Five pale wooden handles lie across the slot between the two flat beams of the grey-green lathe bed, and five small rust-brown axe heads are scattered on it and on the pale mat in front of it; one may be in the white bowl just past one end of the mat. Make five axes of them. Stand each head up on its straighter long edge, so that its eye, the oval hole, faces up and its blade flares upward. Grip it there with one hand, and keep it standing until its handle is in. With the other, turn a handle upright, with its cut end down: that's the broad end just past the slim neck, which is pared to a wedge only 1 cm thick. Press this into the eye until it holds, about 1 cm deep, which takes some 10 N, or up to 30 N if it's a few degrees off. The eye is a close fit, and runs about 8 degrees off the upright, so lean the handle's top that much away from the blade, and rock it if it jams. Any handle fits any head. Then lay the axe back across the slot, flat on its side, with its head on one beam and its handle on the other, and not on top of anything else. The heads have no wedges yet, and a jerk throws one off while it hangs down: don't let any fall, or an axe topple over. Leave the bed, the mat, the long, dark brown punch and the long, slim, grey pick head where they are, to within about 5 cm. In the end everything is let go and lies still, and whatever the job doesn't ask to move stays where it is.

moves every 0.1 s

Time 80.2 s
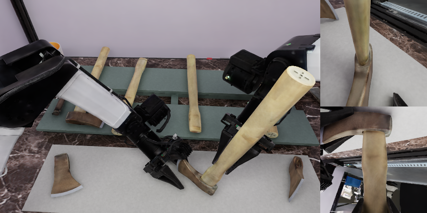C545 R533609311446572457577523441029 L519639321570542443436502423042

R500500502510499513490 L469434529499501490500
R505500498515499519490 L464428537499492495500
R508500496517498523490 L466425541501484499500
R511501494519498525490 L469428537503479502500
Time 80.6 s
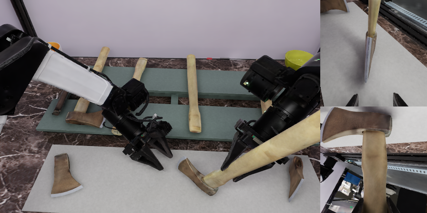C545 R537609307436568465573540445029 L506630331572546449445494417042

R512501494520498527490 L468436533503475506500
R512502494520499527490 L466447530502473508500
R512503494520499527490 L465453531502471509500
R510499494521498528490 L465455531502469509500
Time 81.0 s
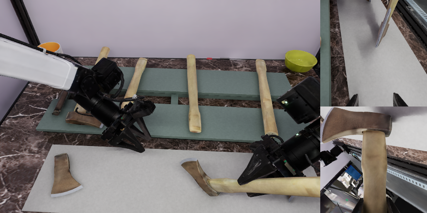C545 R544612301422558476562565456029 L493622338574558468469487406042

R509494493521496530490 L465455531504469508500
R505480495519496527490 L465455530505468507500
R503466497516496524490 L464456529505467507500
R497452506514498515490 L463458528506466506500
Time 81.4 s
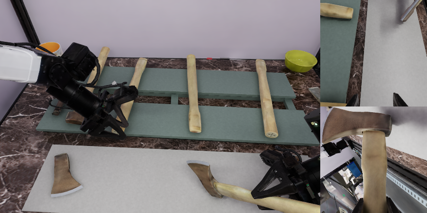C545 R549616297415550484552578465029 L480617344570571490501485401042

R492441514514499510490 L462458528506466505500
R481436535520501503490 L461459527507465504500
R472432554527503499490 L461459527508465504500
R466430566533503497490 L462458526510464502500
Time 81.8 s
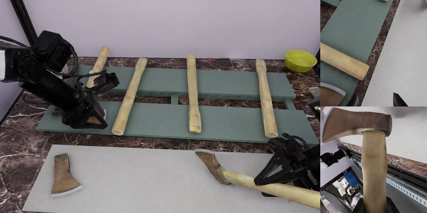C545 R550611305422562493561572466029 L467612349559580513534489407042

R465433568535503495490 L463455527511464499500
R468436566534503494490 L482452530511465489500
R470437565534504493490 L499449534511466480500
R469437566534505493490 L519450535511470471500
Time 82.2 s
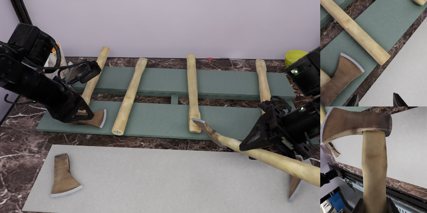C545 R546605321438578509575562477029 L458609353550581531563490423042

R468436568535506493490 L532447537512472465500
R463437571536506493490 L537442538513474462500
R461438574537507493490 L540436537514476460500
R457442577537507493490 L537431537514476458500
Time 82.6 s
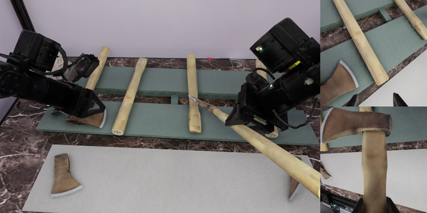C545 R541602336459587527588546485029 L465608358555571543578474443042

R454445579537507493490 L535431535514477458500
R454453579535507491490 L531439530511479461500
R454460577534507490490 L528446525509481464500
R455466575533506489490 L521464517504485472500
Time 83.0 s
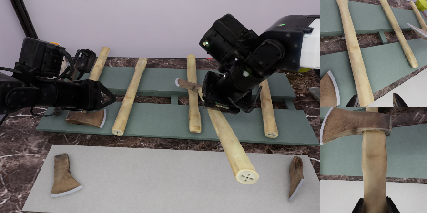C545 R532606353480588542596526491029 L471606362559560555581455462042

R457469573532506488490 L516481510500489480500
R458472572531505489490 L512480508503494485500
R459472572532505489490 L512473509507498488500
R460477568532504491490 L513462512511500488500
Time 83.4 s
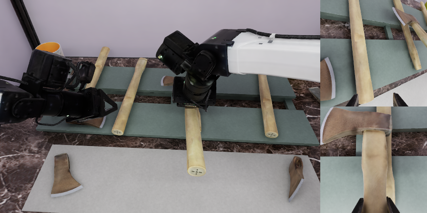C545 R522617369499585553600505494029 L470613360556563553582449473042

R461480565531504491490 L514457514513501488500
R465482555527503495490 L515457514513501488500
R467481546524503499490 L515457514513502488500
R478465534521503503490 L515457514513502488500
